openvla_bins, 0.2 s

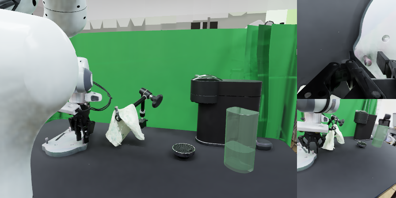R -286 174 854, -1 98 20, -86 -11 50, 37. Camera 388, 0 -98 -20

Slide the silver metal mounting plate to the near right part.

128 128 128 128 128 128 116
